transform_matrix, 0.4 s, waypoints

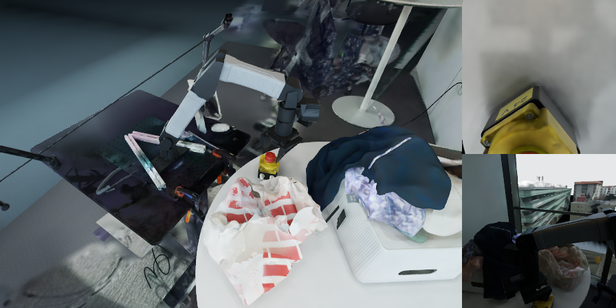R 351 170 89, -1 -1 -100, 97 -24 -1, 60. Camera 592 -414 687, -42 59 -69, 81 58 0
matrix: 0.244 0.970 -0.010 0.351 0.970 -0.244 -0.008 0.170 -0.010 -0.008 -1.000 0.089; gripper: 0.060

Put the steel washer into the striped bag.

matrix: 0.542 0.840 -0.015 0.281 0.840 -0.542 0.002 0.192 -0.006 -0.013 -1.000 0.139
